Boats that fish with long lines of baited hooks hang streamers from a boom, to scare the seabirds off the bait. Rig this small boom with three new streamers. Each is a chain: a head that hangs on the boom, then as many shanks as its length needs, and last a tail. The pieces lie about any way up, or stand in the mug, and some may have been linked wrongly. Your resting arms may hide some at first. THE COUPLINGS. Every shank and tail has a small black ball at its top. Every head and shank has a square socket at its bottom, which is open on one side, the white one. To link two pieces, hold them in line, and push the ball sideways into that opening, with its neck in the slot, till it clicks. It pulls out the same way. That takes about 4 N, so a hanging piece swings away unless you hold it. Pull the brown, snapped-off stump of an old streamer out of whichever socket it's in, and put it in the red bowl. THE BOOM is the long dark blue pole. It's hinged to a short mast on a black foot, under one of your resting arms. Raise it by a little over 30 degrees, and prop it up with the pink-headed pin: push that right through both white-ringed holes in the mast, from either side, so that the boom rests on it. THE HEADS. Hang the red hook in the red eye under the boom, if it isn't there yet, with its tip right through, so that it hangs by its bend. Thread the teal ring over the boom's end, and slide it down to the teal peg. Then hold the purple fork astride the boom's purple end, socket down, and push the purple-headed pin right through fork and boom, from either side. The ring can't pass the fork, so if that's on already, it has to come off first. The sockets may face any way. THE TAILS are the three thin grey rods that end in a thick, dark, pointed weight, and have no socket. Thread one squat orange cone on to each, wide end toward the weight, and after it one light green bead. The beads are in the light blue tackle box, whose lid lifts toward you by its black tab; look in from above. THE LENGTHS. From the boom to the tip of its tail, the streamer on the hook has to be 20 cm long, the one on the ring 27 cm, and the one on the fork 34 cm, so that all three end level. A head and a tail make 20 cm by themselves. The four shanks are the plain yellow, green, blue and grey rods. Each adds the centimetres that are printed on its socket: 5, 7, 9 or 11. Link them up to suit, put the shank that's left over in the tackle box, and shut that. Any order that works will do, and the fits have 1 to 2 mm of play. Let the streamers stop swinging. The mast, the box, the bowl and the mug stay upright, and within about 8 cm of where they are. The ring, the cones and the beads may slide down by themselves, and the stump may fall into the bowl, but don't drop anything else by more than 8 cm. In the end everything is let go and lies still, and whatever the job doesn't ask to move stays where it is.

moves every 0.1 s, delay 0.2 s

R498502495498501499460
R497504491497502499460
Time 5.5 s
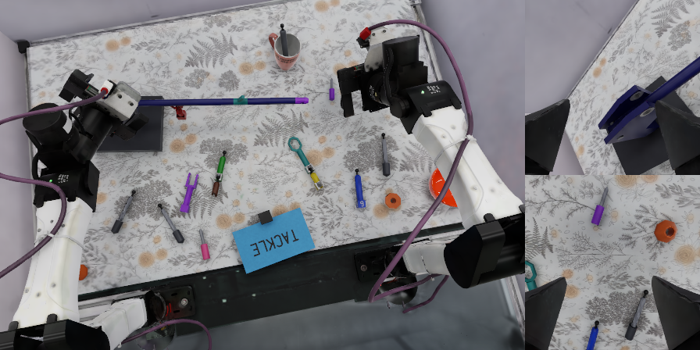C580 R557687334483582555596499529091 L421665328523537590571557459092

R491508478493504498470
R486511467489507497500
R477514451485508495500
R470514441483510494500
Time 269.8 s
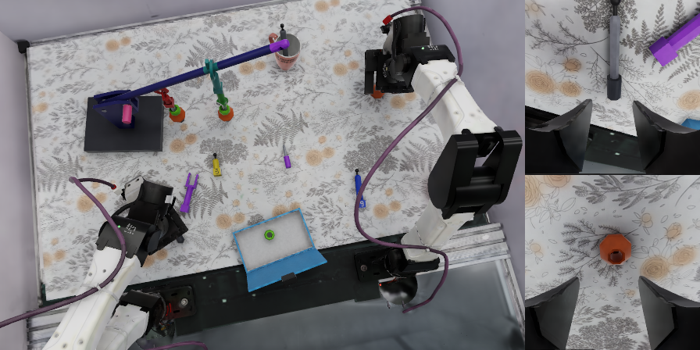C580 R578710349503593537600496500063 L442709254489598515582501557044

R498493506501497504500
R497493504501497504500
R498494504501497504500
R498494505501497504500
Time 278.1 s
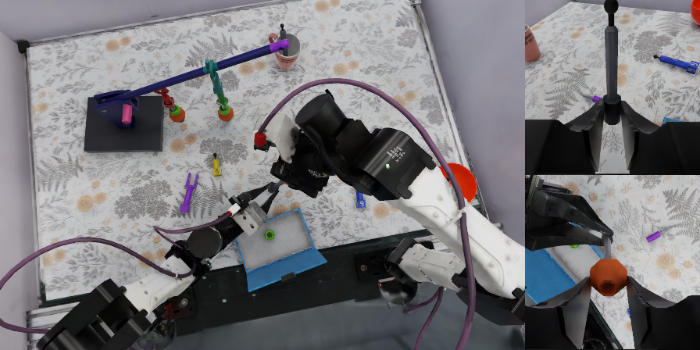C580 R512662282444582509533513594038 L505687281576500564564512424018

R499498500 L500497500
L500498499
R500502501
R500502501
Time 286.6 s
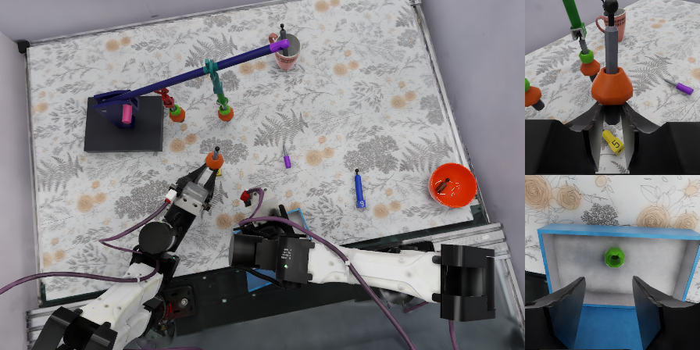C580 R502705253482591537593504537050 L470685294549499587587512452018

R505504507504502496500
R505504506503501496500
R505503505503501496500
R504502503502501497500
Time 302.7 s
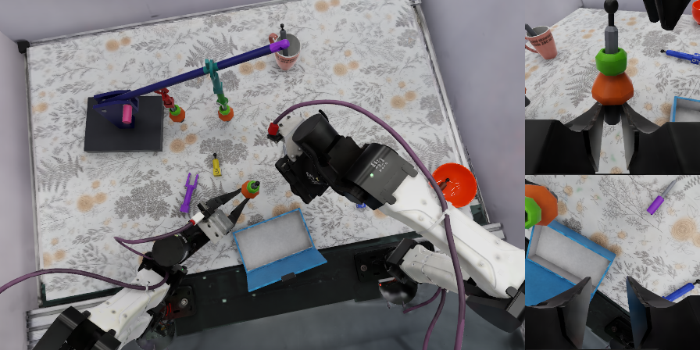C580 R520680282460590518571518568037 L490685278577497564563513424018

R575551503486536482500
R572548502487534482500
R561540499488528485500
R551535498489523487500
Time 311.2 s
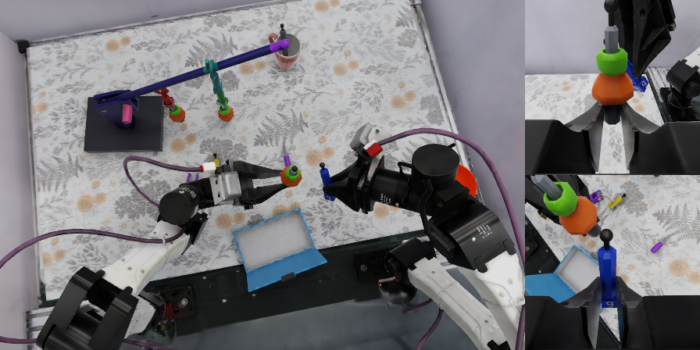C580 R525653278412535531541527587015 L512659281596476517518499402018

R468414487534479529490
R474441490523485520490
R479463494514490513490
R484478495508493508490
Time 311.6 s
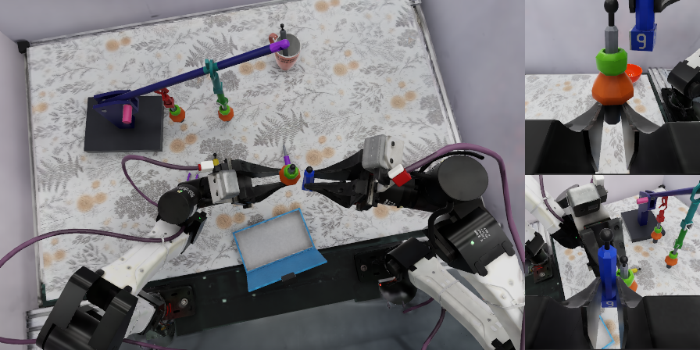C580 R514632275401503516516504599015 L511659282595476518518499402018

R488484494505494505490
R493486494504495505490
R497484494504497505490
R498484496504498505490
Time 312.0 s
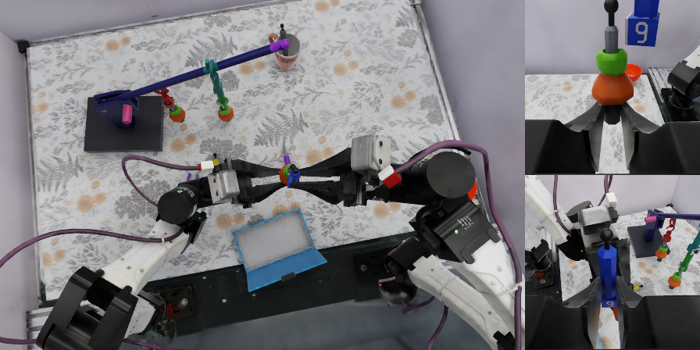C580 R510632275401501511511503599015 L511659282595476518518499402018

R499485496504498504490
R499486495504498504490
R499486495503498504490
R499487496503498504490
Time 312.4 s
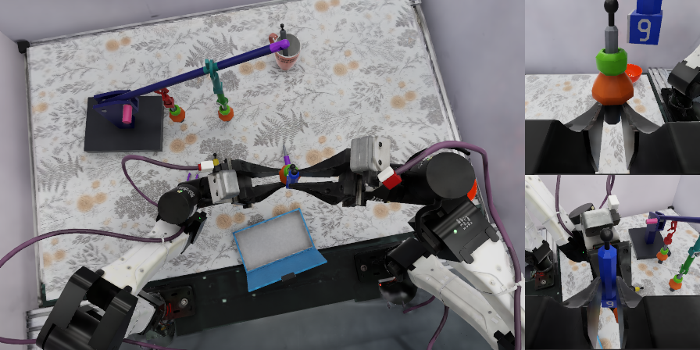C580 R509631275401500511511502599015 L511659282595476518518499402018

R500489497503498503490
R500491498502499502490
R500494499
R500495500
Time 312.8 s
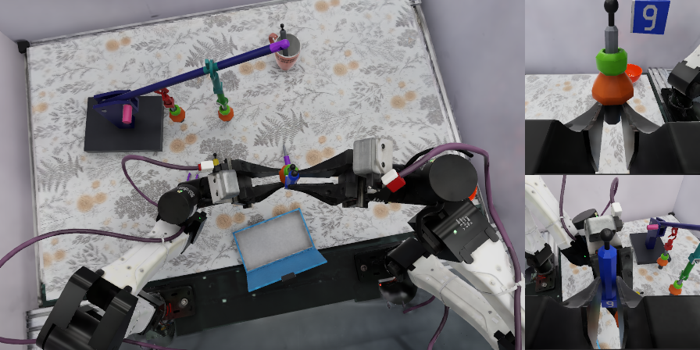C580 R509629274400497508508500600015 L511659282595476518518499402018

R500496500
R500496500
R500497500
hold
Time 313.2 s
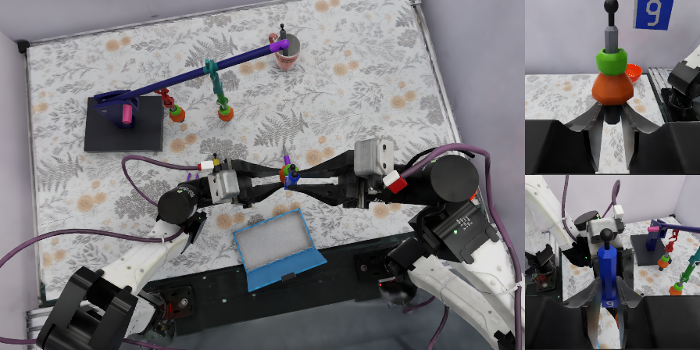C580 R509628274400497508508500600015 L511659282595476518518499402018

hold
hold
hold
hold
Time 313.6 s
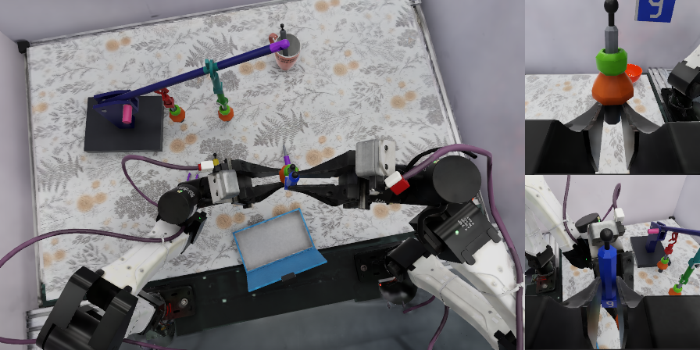C580 R509627274400496508508500600015 L511659282595476518518499402018

R500500501
R500500500500499500490
R501500501
R501501503500498500490
R502501505
R502501508
R502500509
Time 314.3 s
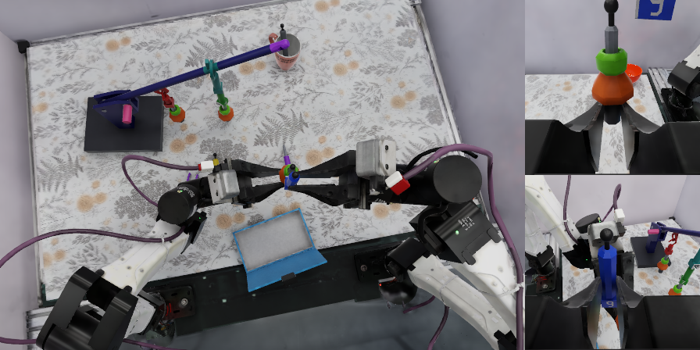C580 R509628274400497507507500600015 L511659282595476518518499402018

R502499509502499501490
R502498508502500501490
R502497506
R501497504
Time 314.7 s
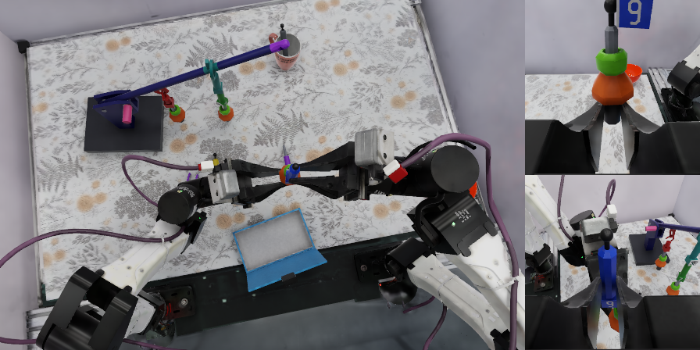C580 R509629277400497508508501600015 L511659282595476518518499402018

R501497503
R501497502
R501498502
R502498502
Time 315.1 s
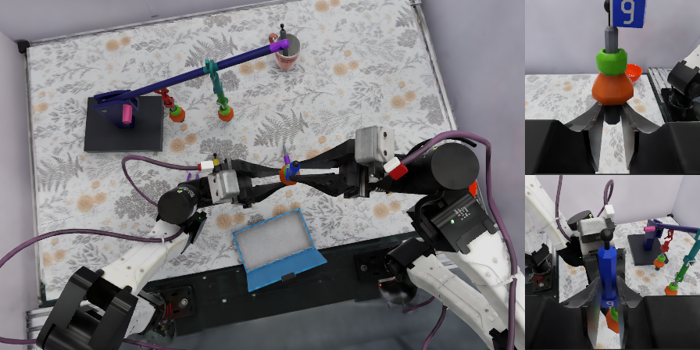C580 R509628278400497508508500600015 L511659282595476518518499402018

R502498502
R501498502
hold
hold
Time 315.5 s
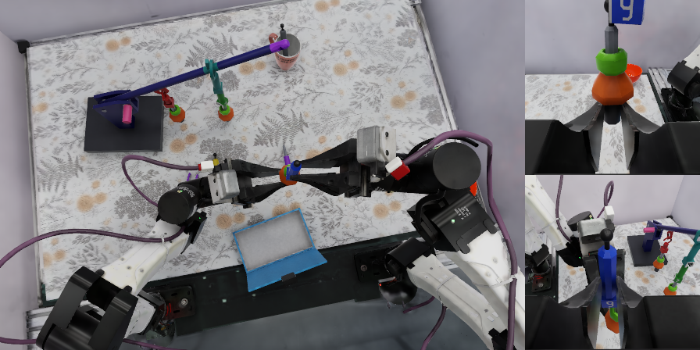C580 R510628278400496508508499600015 L511659282595476518518499402018

hold
hold
hold
hold
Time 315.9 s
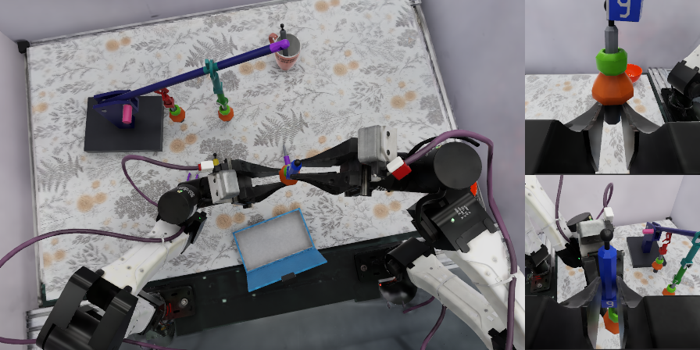C580 R510628278400496507507499600015 L511659282595476518518499402018

R500499501500499500490
R500499503
R500498505501498501490
R501498508
R501498512501500501490
R501498513501502500490
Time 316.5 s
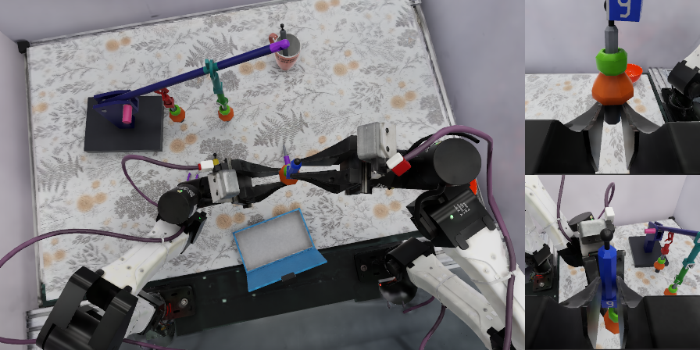C580 R510628279400496505505500600015 L511659282595476519519498402018

R501498513501504500490 L501499497
R501498512501505500490 L501499497
R502499511502505500490 L501499496
R502500511501505500490 L501499496
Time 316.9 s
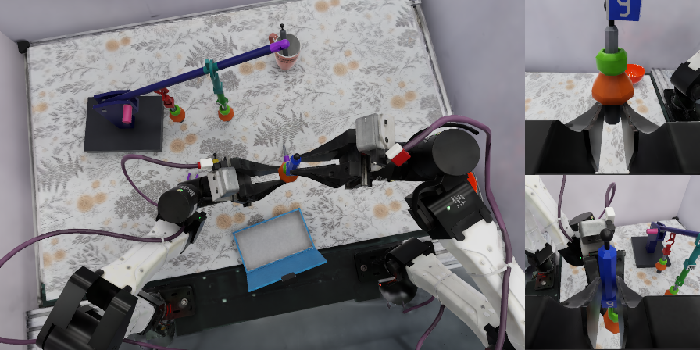C580 R510628280400496503503501600015 L511659283595476521521497402017

R502501510501506500490 L501500496
R502501508501506500490 L501500496
R501501506501506500490 L501500496
R501501505501506500490 L501500496
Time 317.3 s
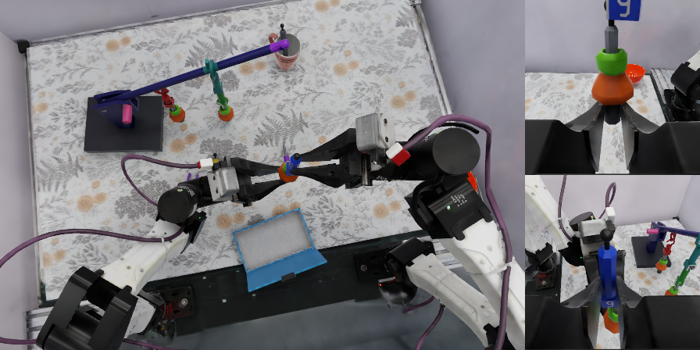C580 R510628280400496502502501600014 L511659283595476520520498402017

R501501503502506500490 L500500497
R501501503502506500490 L500500497
R501502505501506500490
R501503507501506500490
R501504508501506500490 L500502501
R501504508501507500490 L500502501
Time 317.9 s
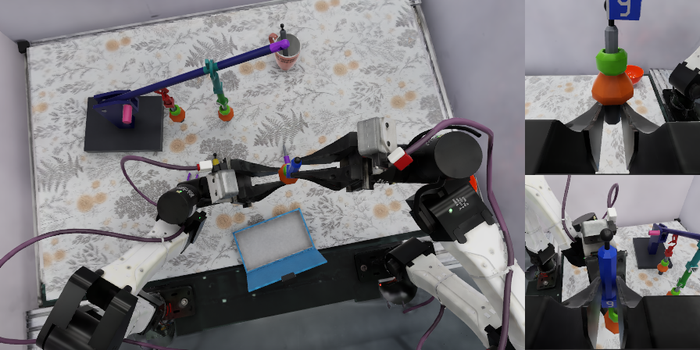C580 R510627279400496502502500600014 L511658282595475518519500402017

R501504508501507500490 L500502501
R501504508501506500490 L500502501
R501504508501505500490 L500502501
R501504508501504500490 L500502501
R500504507501504500490 L500502501
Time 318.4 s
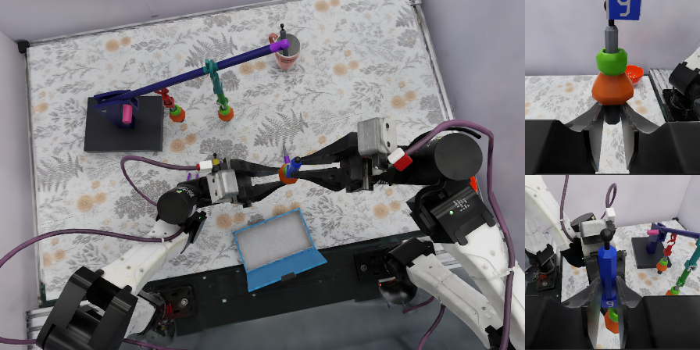C580 R510627279400496504504501600014 L511658282595475518519499402017

R500503506501503500490
R500502503
R500501497 L499501502
R500501497
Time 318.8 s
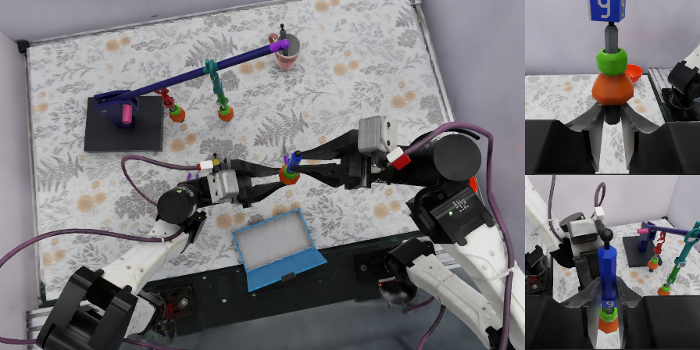C580 R510628282401496509509499600014 L511659282595476518518499402017

R500501497
R500501497
R500501498499499500490
hold
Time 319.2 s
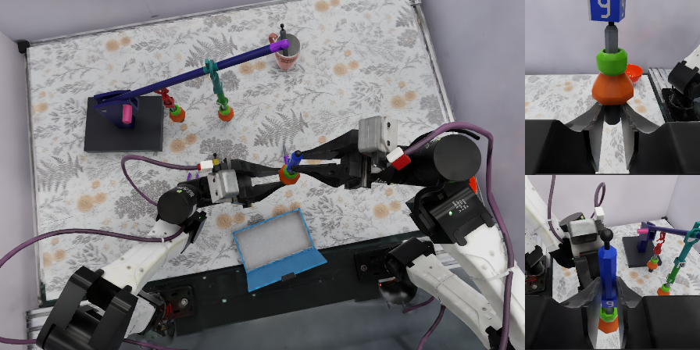C580 R510628282401496509509499600014 L511659282595476518518499402017

R500500497
R500500495
R500500495
R500500495
R500500495
R500500495
R500500496
R499500496
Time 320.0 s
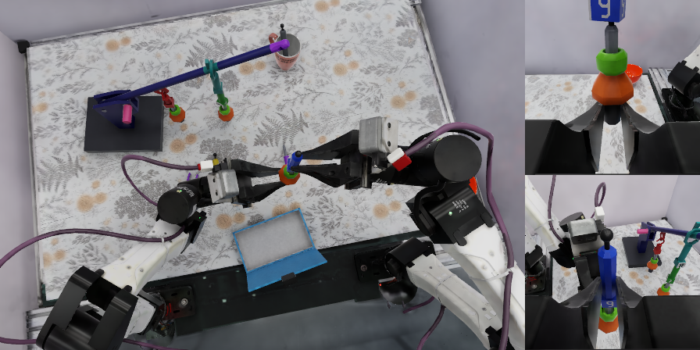C580 R510628281401495509509498600014 L511659282595476518518499402017

R499500496
R499500496
R499500497
R500500498
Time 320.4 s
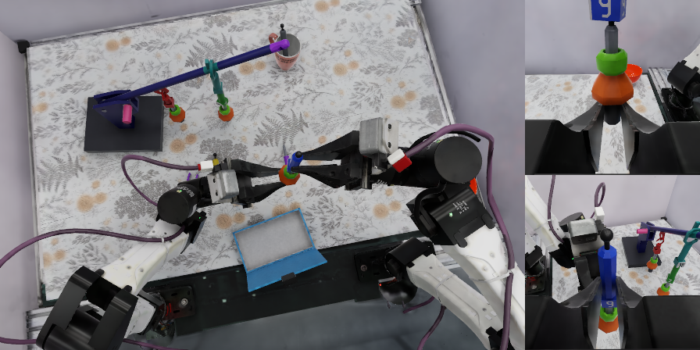C580 R510628281401495510510499600014 L511659282595476518518499402018

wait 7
R500499501500500500490
R500498501
R500497501
R500496501
R500494501
R500494501
R500494501
R500494501
R500494501
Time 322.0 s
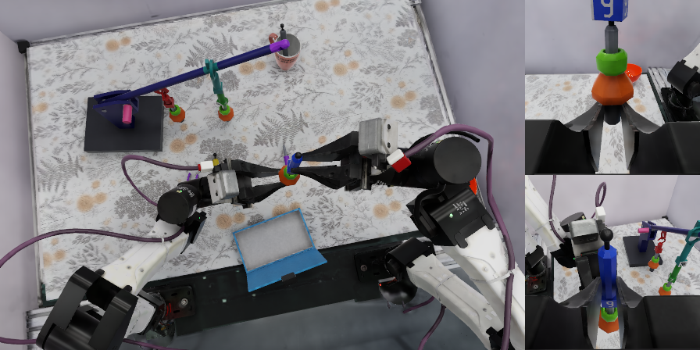C580 R510628281401496509510499600015 L511659282595476518518499402018

R500494501
R500495501
R500495501
R500495501
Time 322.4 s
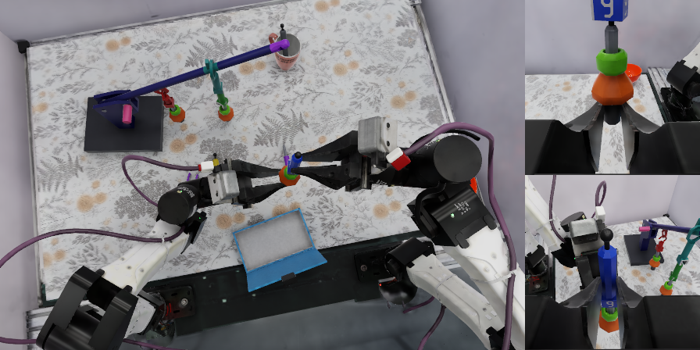C580 R510628281401497510510501600015 L511659281595476517518499402018

R500495501
R500495501
R500495500
R500496500
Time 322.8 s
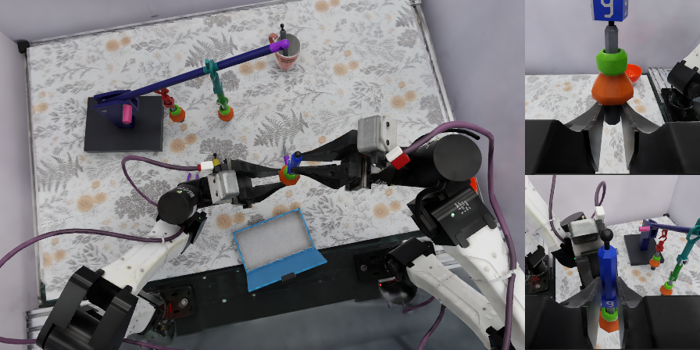C580 R510628281401497510510501600015 L511659282595476518518499402018

R500496500
R500496500
R500496500
R500496500 L500502500500500500518
R500496500 L500503500499500500518
R500496500 L500502500500500500517
R500502500 L500500500
R500507501 L498497499501500499500
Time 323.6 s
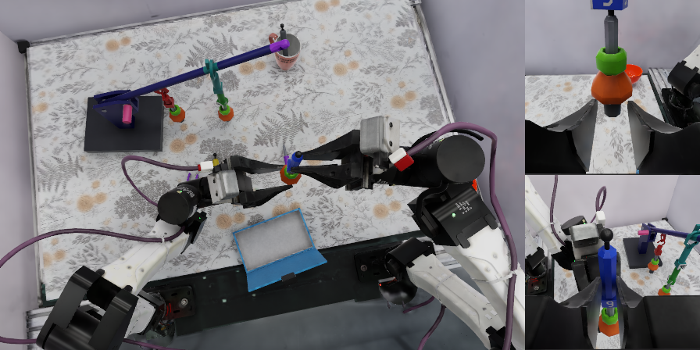C580 R510625281401495509509498600015 L511659282595476518518499402034

R500508501497501498490 L496495498502501499500
R500508500497501498490 L492499496
R500508501497501498490 L487503495501501500500
R500508500497500498490 L481516499495497503507
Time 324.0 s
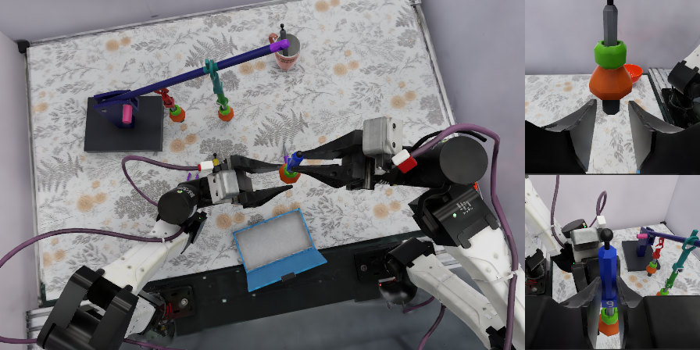C580 R510624281401494509509497600015 L511659282595476518519499402035

R500507500 L478526503490494507507
R500506501 L474537508483487512505
R500505501 L470545514477481515500
R500504501 L466550516473475519500
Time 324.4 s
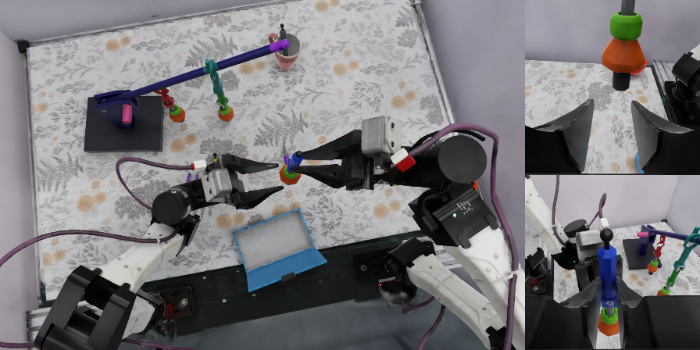C580 R510625281401495509509499600015 L505667283595483526525491404041

R500503501 L464555516470472522500
R500503501 L460558514468468524500
R500503501 L456558512467466525500
R500503501 L453556511466464526500
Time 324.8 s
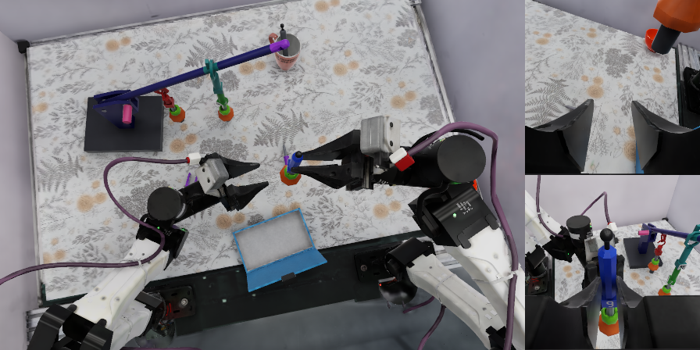C580 R510626281401496509509499600015 L497676286588504547547476415041

R500503501 L453550510467464526500
R500502500 L454540510468464526500
L455534507468463524500
L456534506467462524500
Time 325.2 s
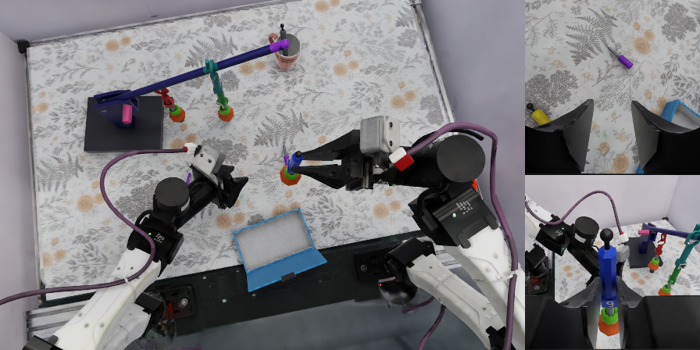C580 R510626281401496509509500600015 L482693290557546568582471451041

L456538504465462524500
L461536504467464522500
L466530504470467520500
L476521508478474515500
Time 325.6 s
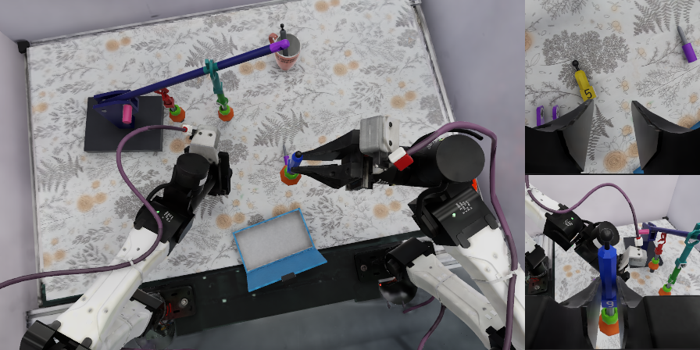C580 R510626281401496509509500600015 L472700293524573564597481485041

L485514512484479511500
L493507513491486506500
L499503516495491503500
L500499512498494500500
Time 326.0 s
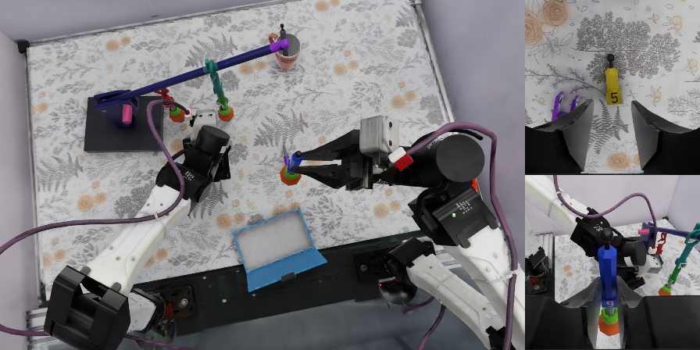C580 R510626281401496509509500600015 L467708298495589546599499512041

L500496509500496499500
L498495505501497499500
L498495504501497499500
L499495505501497499500
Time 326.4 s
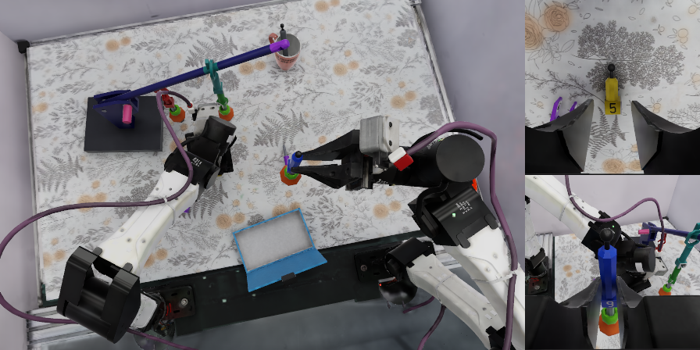C580 R510626281401496509509500600015 L467709299493590544599501514041

L499495505501497499500
L499495505501498499500
L500497503
hold
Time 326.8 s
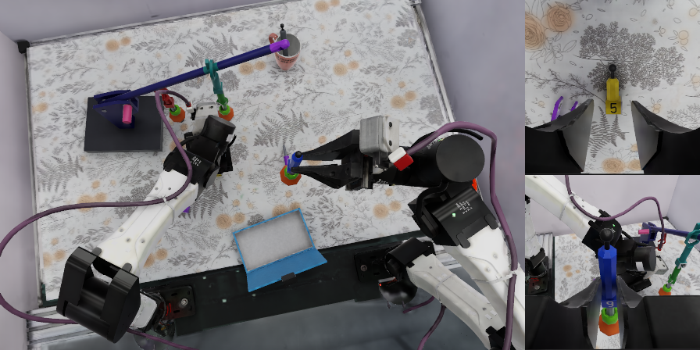C580 R510626281401496509509500600015 L467709300493589544599500516041

hold
hold
L501501502501500500500
L502502504502500499500
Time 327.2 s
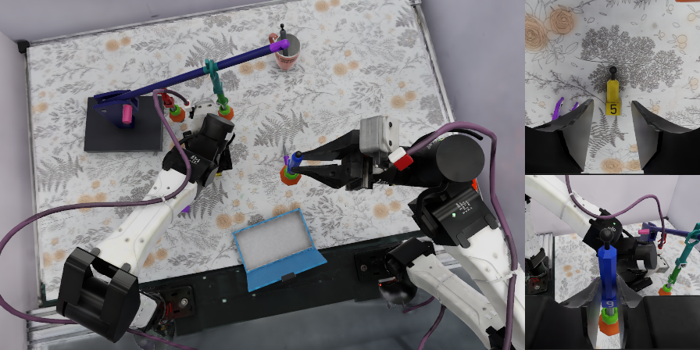C580 R510626281400496509509500600015 L466708300492589544599500517041

L503505506503500499500
L505509508504501498500
L504515508503501498500
L503521505
L501524499
L499525496499501500500
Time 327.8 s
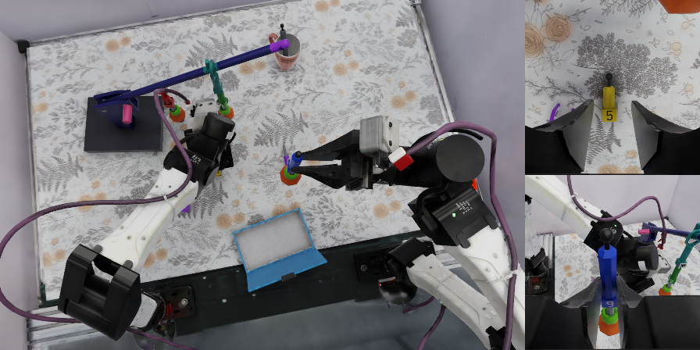C580 R510626281400496509509500600015 L467710303494588547599498517041

L499521495499501500500
L499519495499501500500
L499515495
L499511496
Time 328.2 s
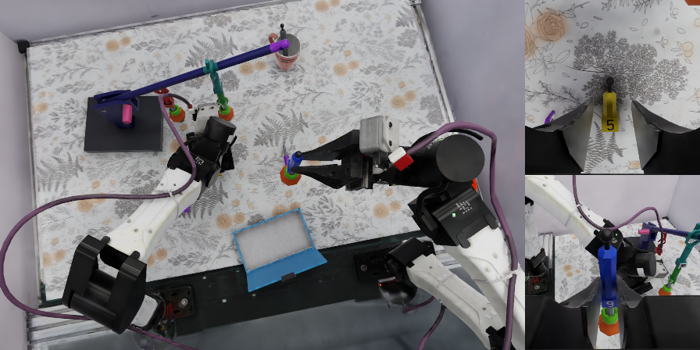C580 R510626281400496509509500600015 L467715302493589546599499517041

L500508497
L500507498
L500507497
L500507497
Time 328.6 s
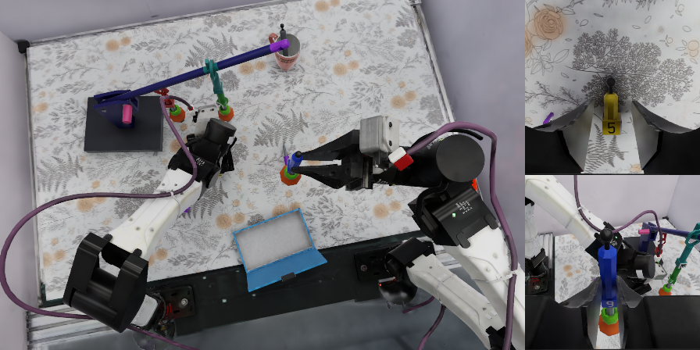C580 R510626281400496509509500600015 L467716301493589545599499517041

L500507497
L500504498
L501502499
hold
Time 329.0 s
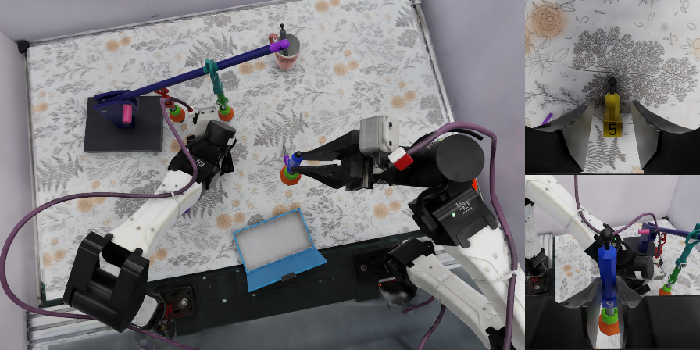C580 R510626281400496509509500600015 L466718301493589545599499517041

hold
hold
hold
L501500499499500500460
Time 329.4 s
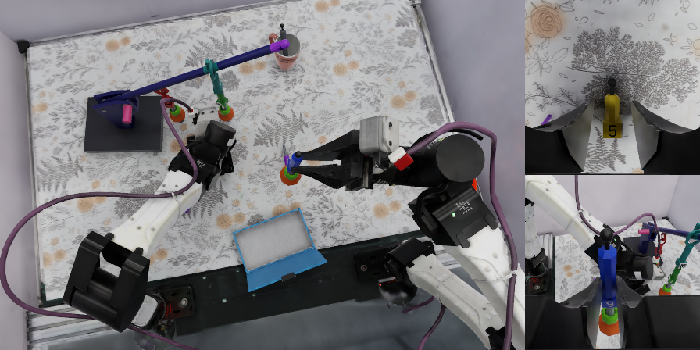C580 R510626281400496509509500600015 L467718301493589546599499517041

L501500499499500500460
L501500499499500500473
L501500499499500500487
L501500499499500500487
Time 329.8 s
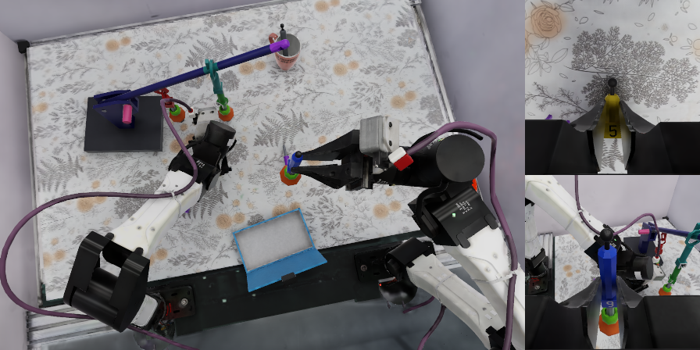C580 R510626281400496509509500600015 L467718301493589546599499517014

L501500499499500500487
hold
hold
hold
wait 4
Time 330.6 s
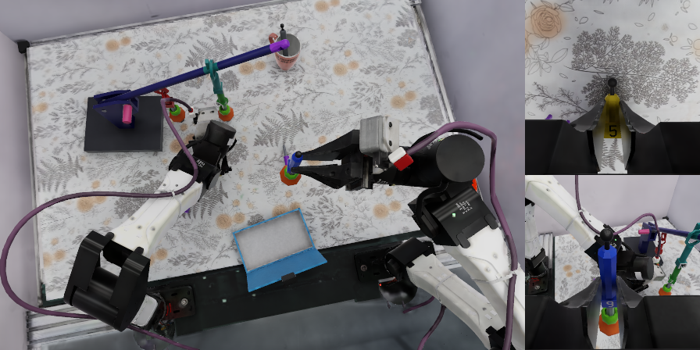C580 R510626281400496509509500600015 L467718301493589545599500517014

R500501503501502500490 L499499498
R499501506501503501490 L498498498499500501490
R499503512501507502490 L499491496500500501490
R499505518502511502490 L500485495501501501490
R498507523503515503490 L506467501510502499490
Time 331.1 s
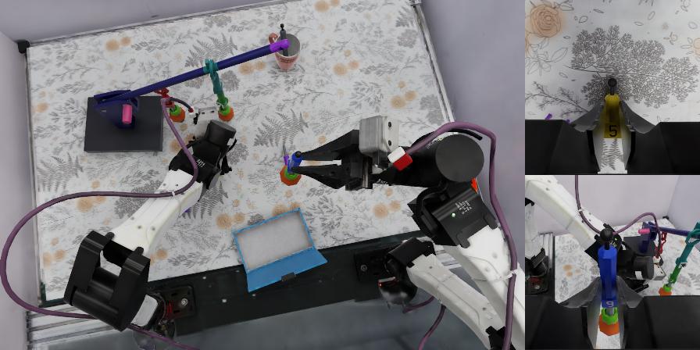C580 R510628281401496510510501600015 L466718300493590544599500517014

R497507525505517504490 L511450507518503498490
R497509525505517504490 L520423512533505495490
R498509525506517504490 L526407513544507493490
R498507520505514504490 L529396507552508492490
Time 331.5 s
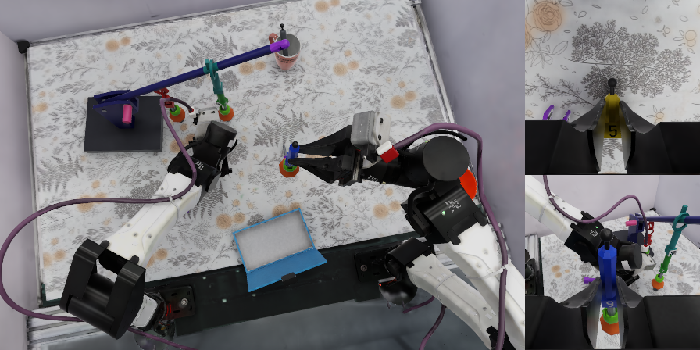C580 R509634287403498522522503597015 L469710300496586551599497513014

R498507516505511503490 L532388503557509491490
R497504510504507503490 L533383496559510490490
R497501507504504502490 L533378491561510489490
R497497505504503502490 L530377485561510487490
